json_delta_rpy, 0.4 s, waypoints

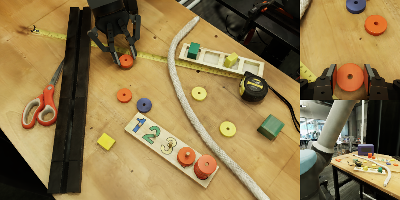R 574 -188 33, 17 59 -79, 96 -28 -1, 33. Camera 780 149 538, -30 -35 -89, -75 67 -1

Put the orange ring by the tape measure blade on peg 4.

{"arm": {"position": {"x": 7.1, "y": 24.7, "z": 40.3}, "rotation": {"roll": -0.7, "pitch": 0.0, "yaw": 7.6}, "grip": 0.24}}
